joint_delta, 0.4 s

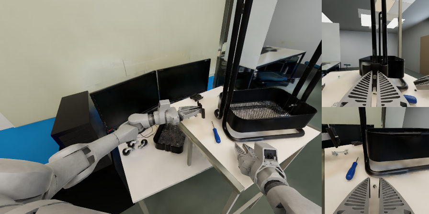R joints -94 4 -6 -150 -9 -41 4, 475 -195 31, 90 3 -42, 3 -100 0, 25. L joints 20 39 47 -67 -53 -21 -53, 622 -9 121, 35 -94 5, -94 -35 -1, 10. Base. Head 13 36. Camera 46 35 547, 79 22 -58, 20 -98 -9

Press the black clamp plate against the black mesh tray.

R500500500500500500500499 L492494504508503502495495 B500500500
